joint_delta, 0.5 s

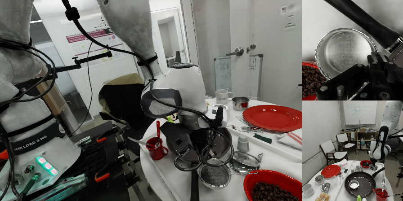R joints -21 43 -1 -133 7 178 -22, 440 -193 115, 3 -2 -100, 12 99 -2, 6. Camera 228 -453 506, 31 88 -35, 87 -41 -26

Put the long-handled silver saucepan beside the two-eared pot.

R750544456550502476603494
